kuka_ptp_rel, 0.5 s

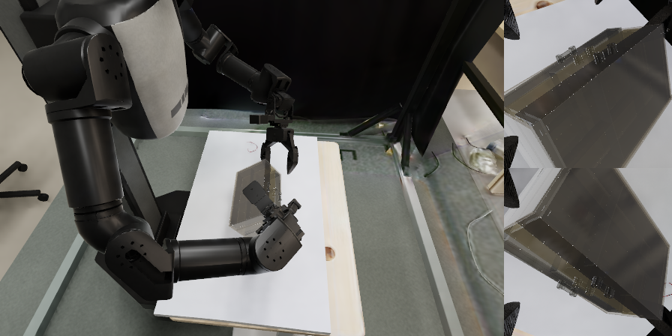R joints -20 -40 36 -78 25 -38 60, 363 -127 115, -3 62 -78, 71 56 42, 92. L joints -15 35 -37 -90 -31 -20 -59, 358 47 116, 1 -62 -78, -74 52 -42, 92. Camera 331 -637 908, -6 66 -75, 100 9 0

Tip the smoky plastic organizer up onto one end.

R: PTP_REL {A1 0.19, A2 -2.27, A3 -1.49, A4 -1.10, A5 -2.52, A6 -0.54, A7 1.33}
L: PTP_REL {A1 -1.51, A2 -1.81, A3 -0.32, A4 -1.36, A5 0.12, A6 2.15, A7 -2.56}
